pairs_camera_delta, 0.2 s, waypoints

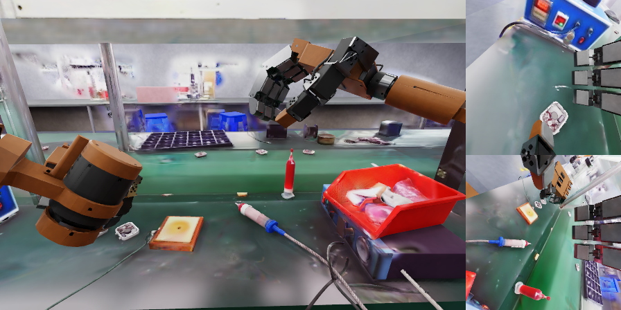R 92 -75 443, -47 88 8, 3 11 -99, 69, tips -134 -46 136, -172 -125 132, -147 -153 129, -123 -179 116. L -334 152 510, -24 97 0, -95 -24 19, 69, tips -132 54 133, -163 133 129, -137 160 128, -111 184 116. Base. Camera 364, 0 -94 -35

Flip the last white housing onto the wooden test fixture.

R: position x=+0 y=+0 z=+0 rotation rx=+0.1 ry=+0.1 rz=+0.1 grip=-1 thumb thumb_x=+0 thumb_y=+0 thumb_z=+0 index index_x=+0 index_y=+0 index_z=+0 middle middle_x=-1 middle_y=+0 middle_z=+0 ring ring_x=+0 ring_y=+0 ring_z=+0 | L: position x=+0 y=-6 z=-4 rotation rx=-0.3 ry=+0.0 rz=-0.3 grip=-1 index index_x=-1 index_y=+1 index_z=+0 middle middle_x=+0 middle_y=+0 middle_z=+0 ring ring_x=-1 ring_y=+1 ring_z=+0 | base forward=+0 left=+0 turn_left=-0.1
